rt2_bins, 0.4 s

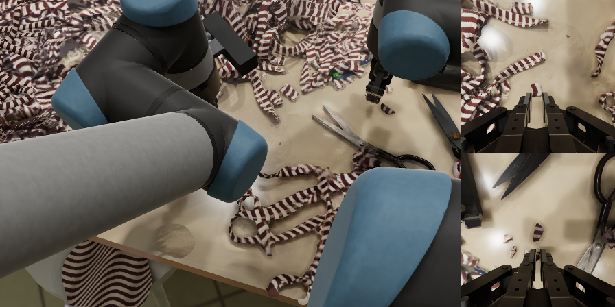R 774 -52 40, 0 -1 -100, -99 11 0, 6. L 610 175 69, 14 -12 -98, -62 -79 1, 13. Camera 163 -2 768, 50 16 -85, 31 -95 0

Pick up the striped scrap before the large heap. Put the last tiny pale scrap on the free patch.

0 128 128 123 128 128 128 255 125 127 135 111 108 110 246
